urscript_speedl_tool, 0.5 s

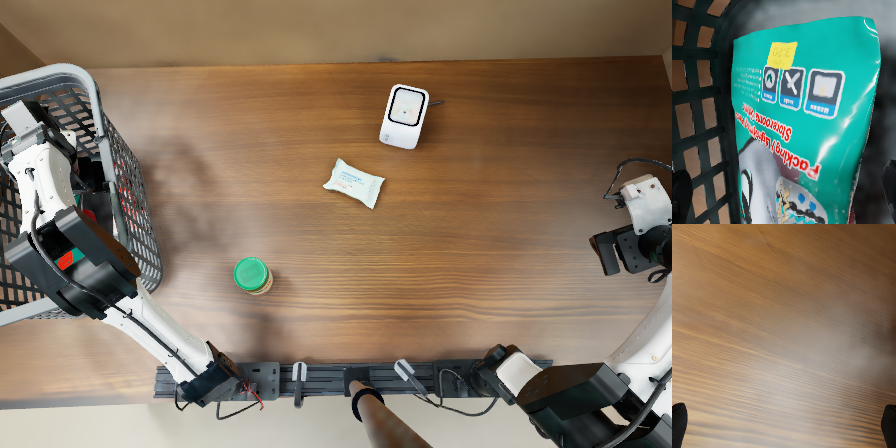R 487 678 205, 14 87 47, 90 -31 31, 103. L -562 806 336, -48 88 5, 85 45 27, 95. Camera 912, 0 95 31, 100 0 0

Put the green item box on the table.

speedl(in_tool([0.000, 0.000, 0.000, 0.00, 0.00, 0.00]), a=5) # right
rq_move(0) # right
speedl(in_tool([-0.001, -0.008, 0.004, 0.03, -0.01, -0.01]), a=5) # left
rq_move(17) # left
